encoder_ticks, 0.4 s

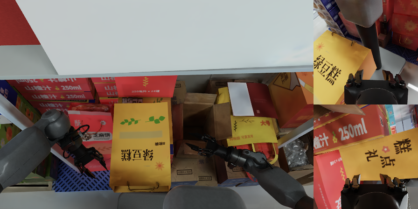R joints -31 22 -40 92 -101 -28 49, 418 -94 -59, 30 95 8, -93 28 22, 56. L joints 80 22 -36 -112 -41 -41 78, 242 270 -5, -40 -48 -78, -60 78 -17, 56. Camera 33 57 1077, 43 0 -90, 4 -100 2
1691,2294,1588,3098,896,1728,2606,56,2963,2300,1638,772,1576,1576,2931,56

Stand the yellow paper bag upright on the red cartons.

1506,2131,1563,3268,1105,1697,2528,57,2963,2300,1638,772,1576,1576,2931,57
